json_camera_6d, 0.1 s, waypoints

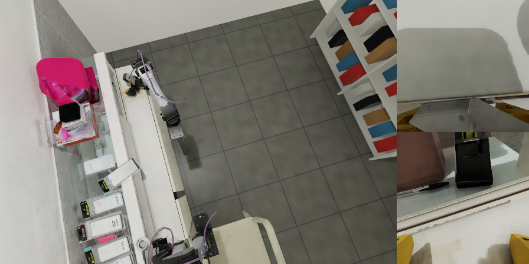R -485 -306 1503, -93 16 34, -3 -93 36, 81. L -231 608 1146, -69 30 66, -22 -95 21, 44. Camera 1418, 0 -24 -97
{"right": {"position": [-0.485, -0.306, 1.503], "rotation": [-0.372, -0.324, -0.870, -0.030, -0.932, 0.360], "gripper": 0.081}, "left": {"position": [-0.231, 0.608, 1.146], "rotation": [-0.692, -0.001, -0.722, -0.217, -0.953, 0.209], "gripper": 0.044}}

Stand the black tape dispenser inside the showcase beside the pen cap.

{"right": {"position": [-0.468, -0.337, 1.443], "rotation": [-0.381, -0.215, -0.899, -0.093, -0.959, 0.268], "gripper": 0.085}, "left": {"position": [-0.231, 0.612, 1.141], "rotation": [-0.686, 0.002, -0.728, -0.250, -0.940, 0.233], "gripper": 0.041}}
